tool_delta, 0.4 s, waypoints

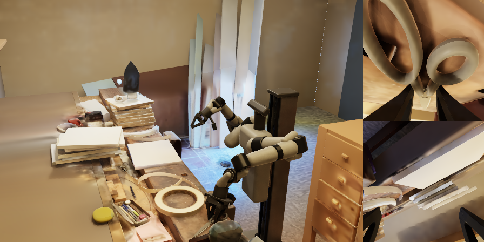R 65 730 1917, -74 63 -24, -6 -41 -91, 89. L 124 839 1174, -28 90 -33, 77 0 -64, 26. Base. Camera 913, 0 34 94, 100 0 0

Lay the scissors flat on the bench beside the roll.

R500500500500500500457 L499498500501499500519 B500500500
